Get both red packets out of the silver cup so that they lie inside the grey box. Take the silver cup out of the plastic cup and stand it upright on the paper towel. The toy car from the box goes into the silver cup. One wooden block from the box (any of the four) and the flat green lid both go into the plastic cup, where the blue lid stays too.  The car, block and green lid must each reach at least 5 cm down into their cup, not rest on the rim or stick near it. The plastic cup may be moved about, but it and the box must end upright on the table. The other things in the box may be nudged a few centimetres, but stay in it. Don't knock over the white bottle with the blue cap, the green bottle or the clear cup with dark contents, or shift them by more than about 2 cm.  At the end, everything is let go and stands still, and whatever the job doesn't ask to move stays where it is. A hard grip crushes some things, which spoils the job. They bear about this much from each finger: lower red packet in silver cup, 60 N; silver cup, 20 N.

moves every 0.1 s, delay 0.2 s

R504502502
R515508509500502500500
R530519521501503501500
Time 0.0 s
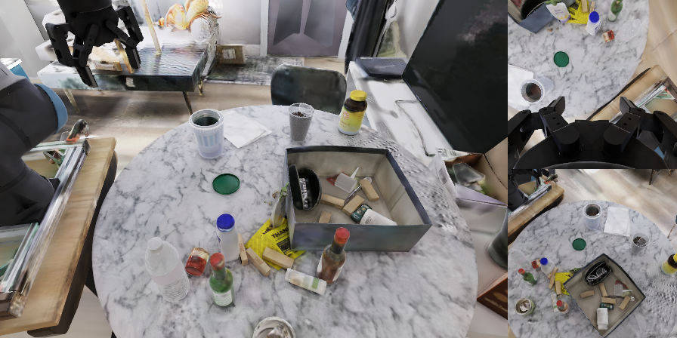C543 R436558369504600499444501417085

R547533538501505501500
R561548558501507501500
R568565579502509502500
R554555568501508502500
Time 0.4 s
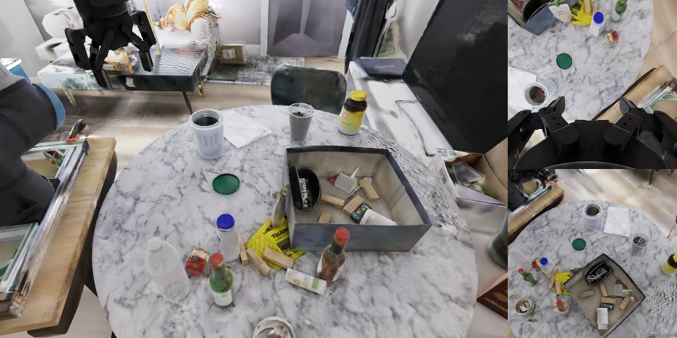C543 R443561374504600499442502419085

R551566584501508502500
R543577598501509502500
R531563581501507501500
R525574594500508502500
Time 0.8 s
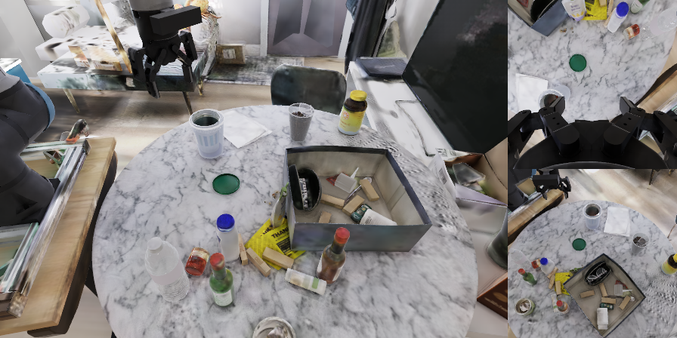C543 R457576391503600500436502423085

R515579599500508502500
R508564580500506502500
R501567581500506501500
R495561573500505501500
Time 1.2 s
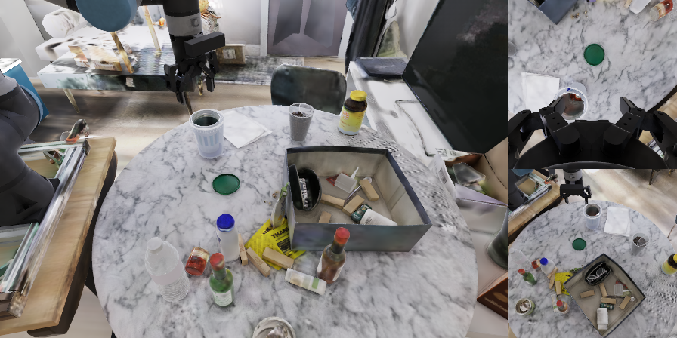C543 R464593413501600500431501427085

R494551560500504501500
R494537543500503501500
R495523526
R497513514
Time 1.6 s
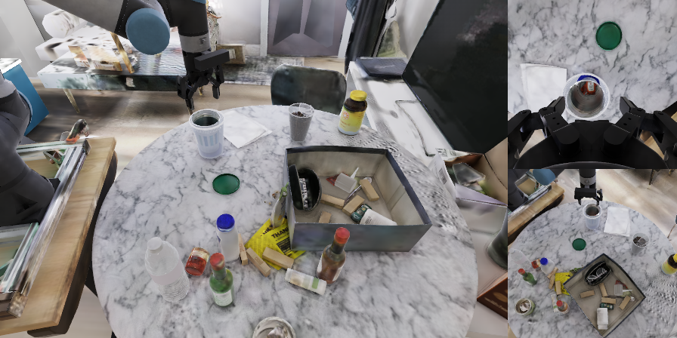C543 R464607431501600500428501430085

R498507507
R498504504
R498502502
R499501502
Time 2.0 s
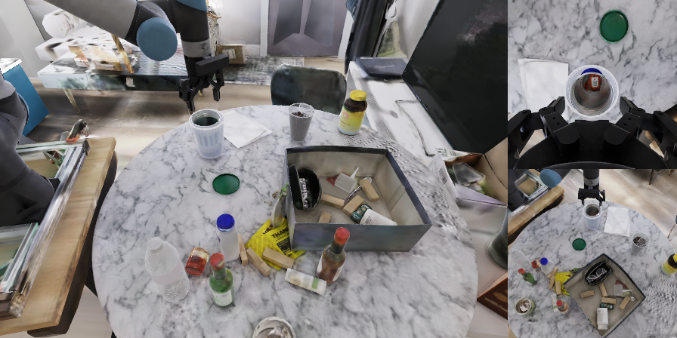C543 R463611435500600500427500431085

hold
hold
hold
hold
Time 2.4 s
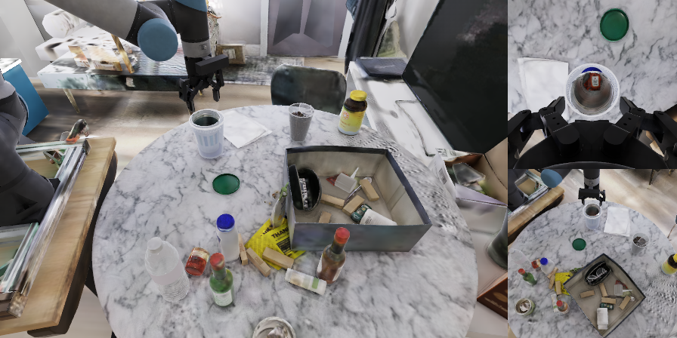C543 R463612436500600500427500431085

hold
R500506500500496500460
R500512501500491500460
R500512501500491500460
R500516501500489500490
R500518501500488500465
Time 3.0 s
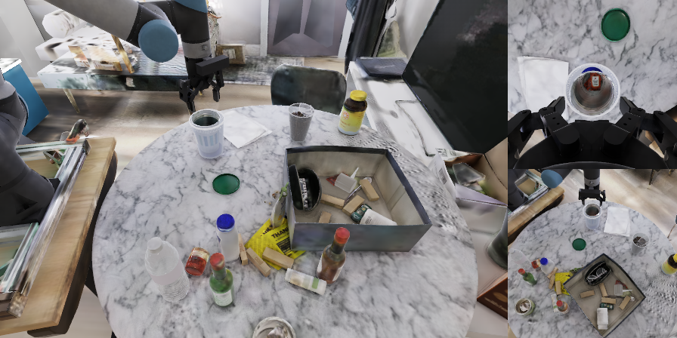C543 R463612436500600500429500429081

R499517501500489500478
R499517501500489500492
R499517501500489500500
R499517501500489500500
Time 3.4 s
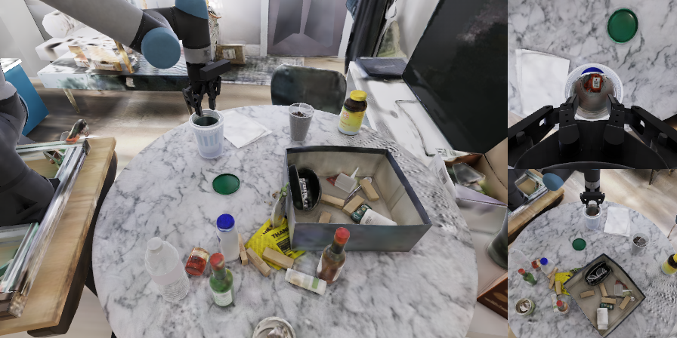C543 R463616436500600500436500423044

R499517501500491500500
R499516501500494500500
R499515500500496500500
R499513500
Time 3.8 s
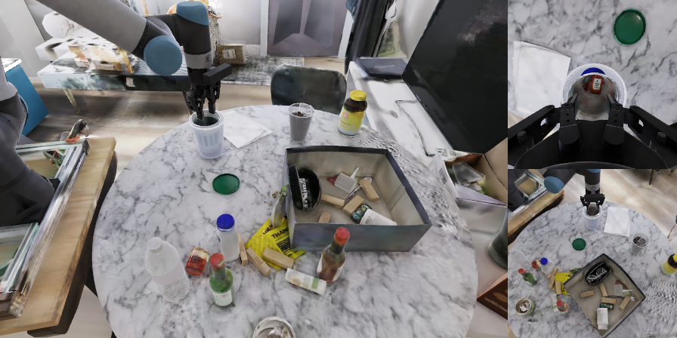C543 R463620437500600500443500418042

R498512500
R498511500
R498511500
R498510500
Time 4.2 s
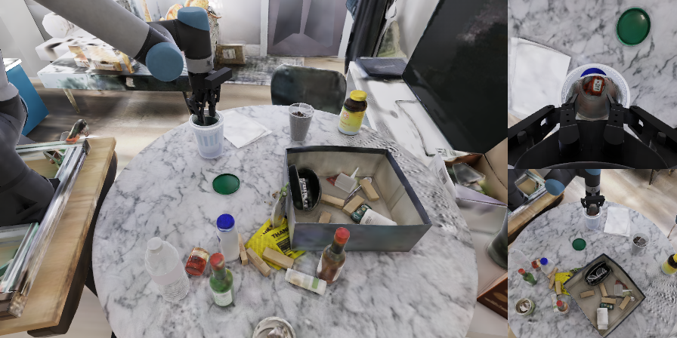C543 R463623437500600500445501417042

R499509499
R499508499
R499507499
R499507499
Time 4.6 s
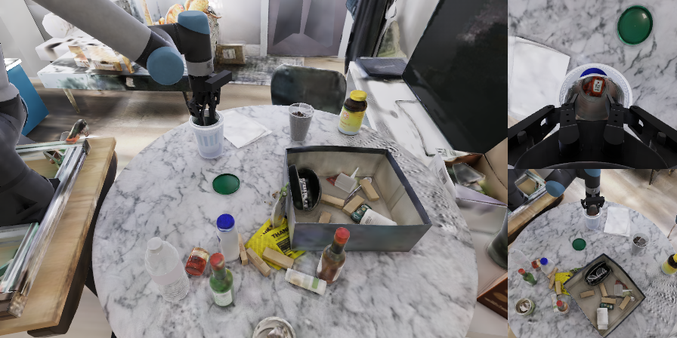C543 R463625437500600500445501417042

R499506499
R499506499
R499506499
R498506499
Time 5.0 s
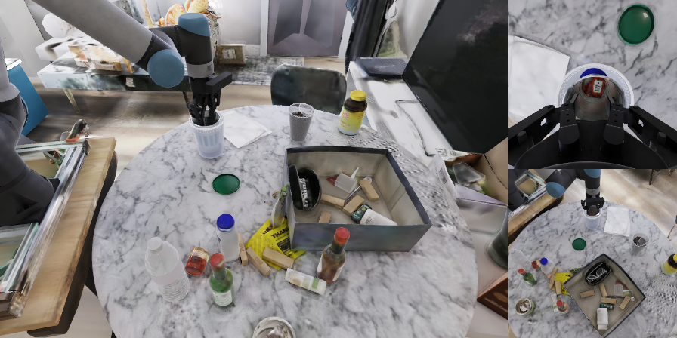C543 R463626437500600500445501417042

R498505499
R498505499
R499505499
R499506499
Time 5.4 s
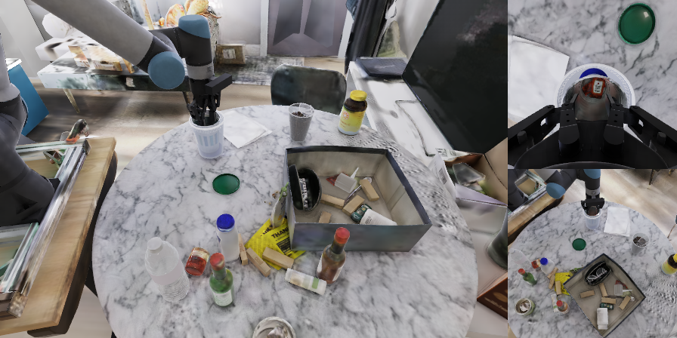C543 R463627437500600500445501417042

R499506499
R499506499
R499505499
R498505499
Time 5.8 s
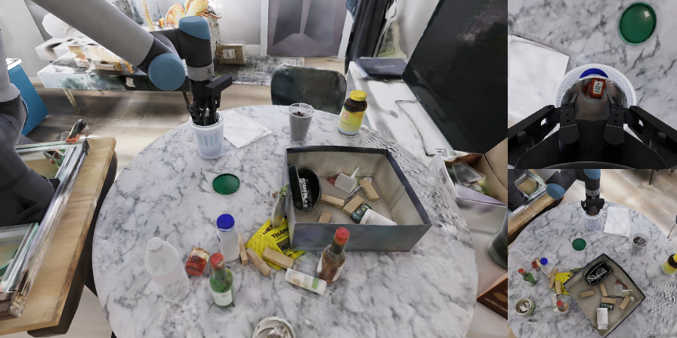C543 R463628437500600501445501417042

R497505499
R497504499
R497504499
R497504499
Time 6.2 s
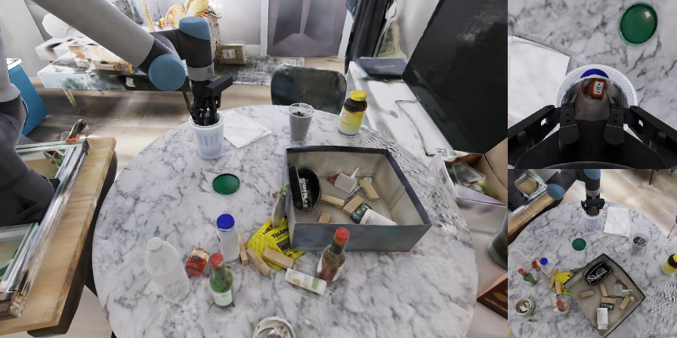C543 R463628437501600501445501417042

R497504499
R497504499
R497504499
R497485499
R498466499
R498448499
R500434500
R501426500
R501422500
R503422503500502500500
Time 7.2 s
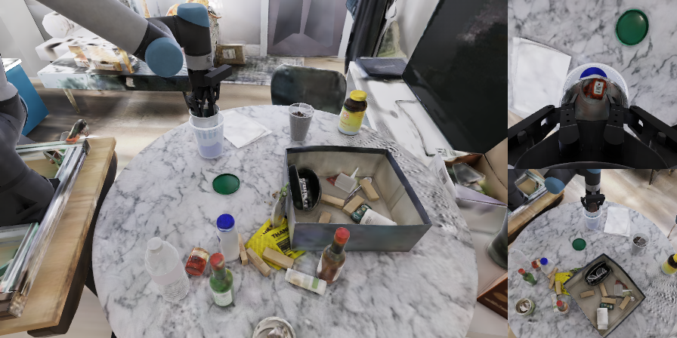C543 R463618437500600500445500417042

R504423506500503500500
R511431519500511500500
R517438531500518500500
R522445541500525499500
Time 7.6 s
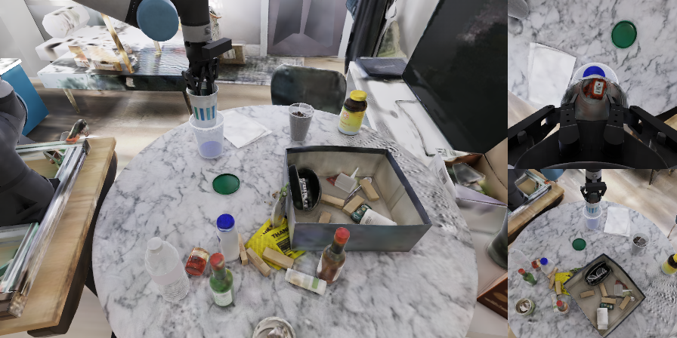C543 R464600438499600500444500417042

R526450548500529499500
R520464539500523499500
R514476527500516500500
R508487516500510500500
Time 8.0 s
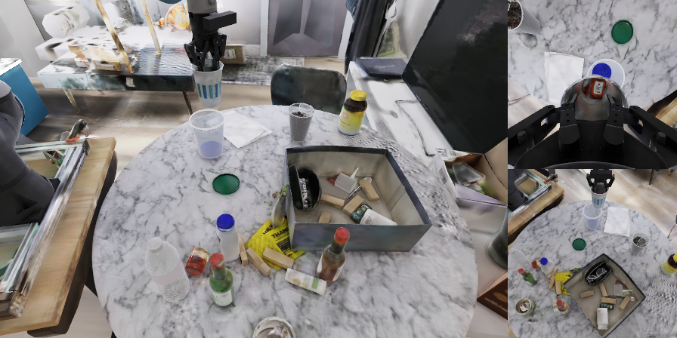C543 R469585448500600500428500431042

R504494508500505500500
R502497503
hold
hold
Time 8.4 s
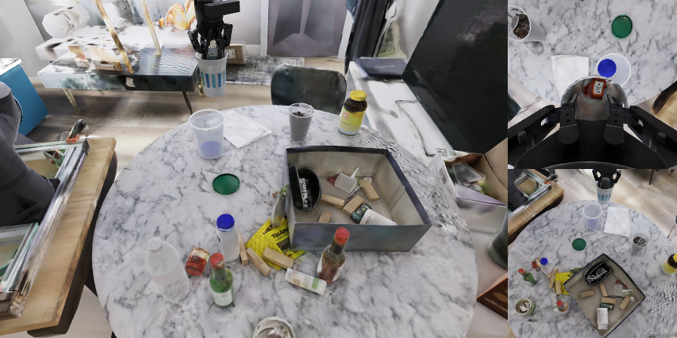C543 R471582452500600500423500437042

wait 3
R504510505
R516536519500502500500
R528572538500504500500
R537609555500506500500
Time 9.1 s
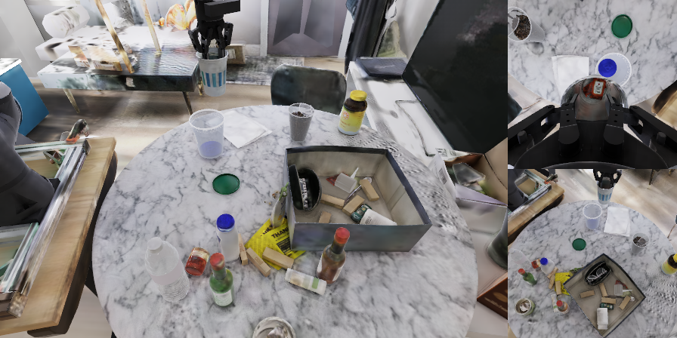C543 R472583452500600500422500437042

R531596548500506500500
R528613553500506500500
R521614550500506500500
R515602543500506500500
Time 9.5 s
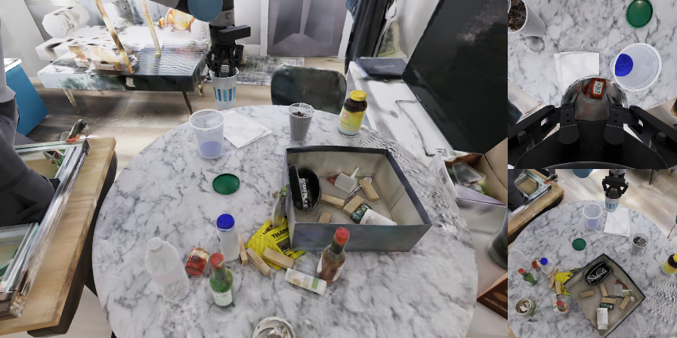C543 R479603463500600500420500440042

R509575531500504500500
R505548519
R502526510
R501512505
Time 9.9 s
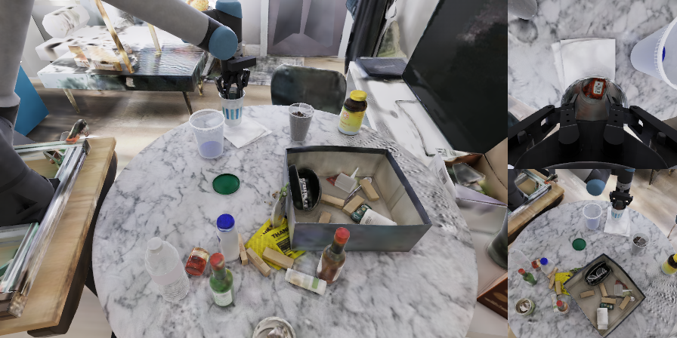C543 R483626473500600500417500444042

R501506503
R501502502
hold
hold
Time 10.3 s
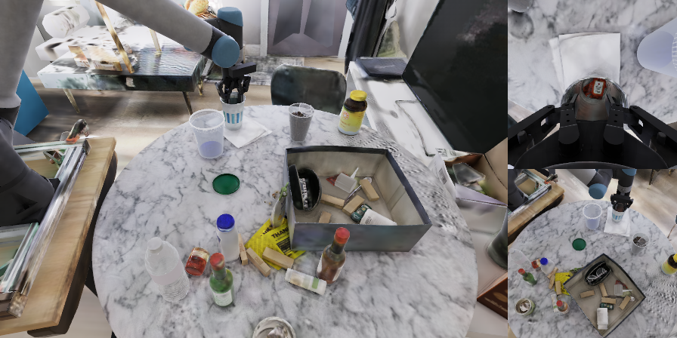C543 R483631475500600500417500445042

R500500500500500500491
R500500499500500500491
R500500499500500500491
hold
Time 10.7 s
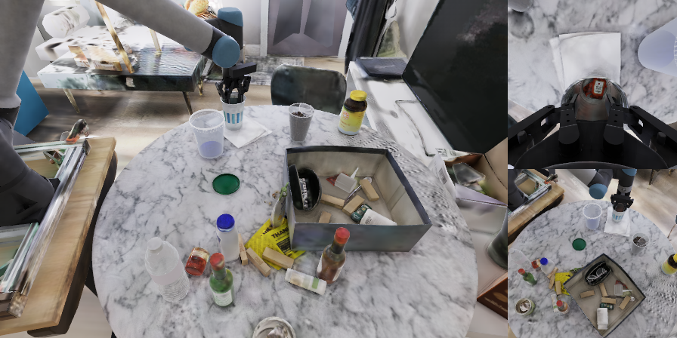C543 R483631475500600500417500445042

hold
hold
hold
R500500500
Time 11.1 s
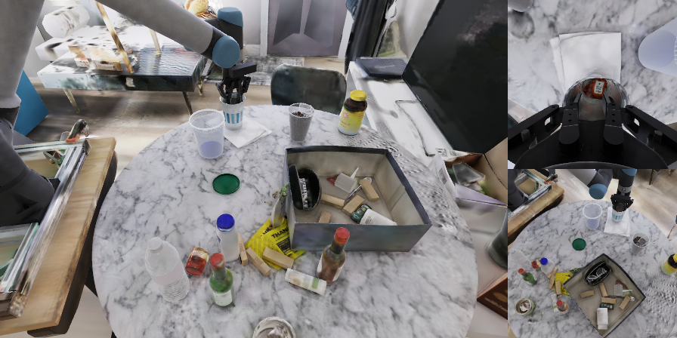C543 R483631475500600500417500445033

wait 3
R499481503498500499540
R497463505496500498540
R492455513490500493540
R488453521483500489540
R484456527478500485540
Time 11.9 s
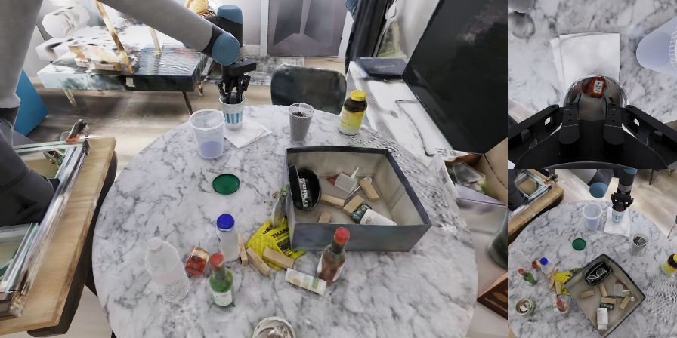C543 R483628476500600499417499445037

R482460532475500483530
R480462534473500481516
R479465536472500481511
R478466536472500481507
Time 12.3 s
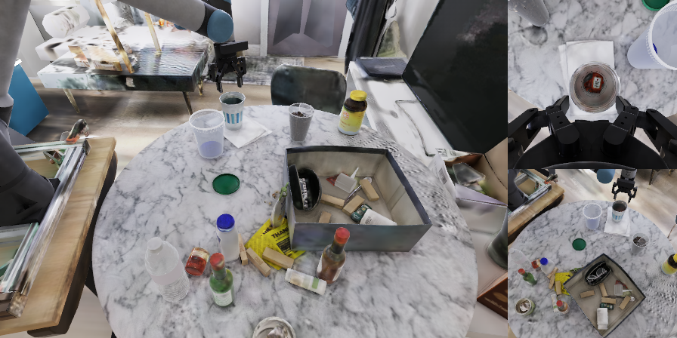C543 R479618481510598482416499445075

R478466537472499481500
R483474528478499485500
R489482520485499489500
R494489512492499494500
